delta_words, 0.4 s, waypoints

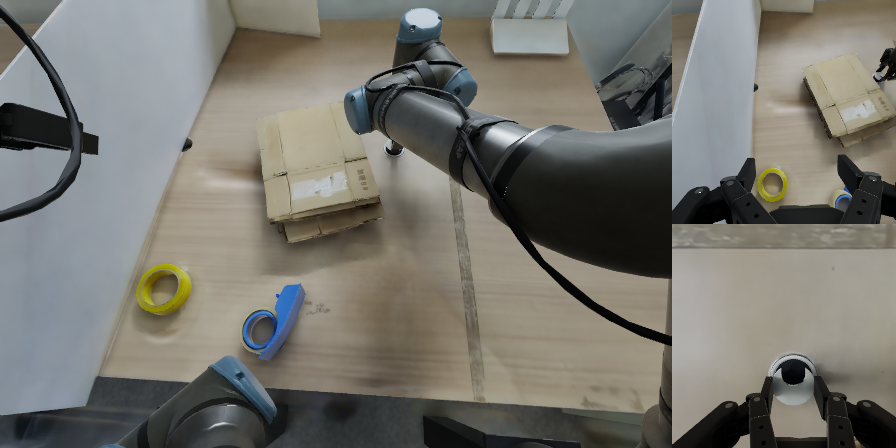R 127 650 564, 0 100 0, -5 0 -100, 46. L -331 262 241, 3 88 48, 100 2 -9, 88. Camera 677, -4 89 45, 100 5 0

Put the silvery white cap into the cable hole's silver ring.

R right 1 down 5 near 1 tipaway 0 close 2
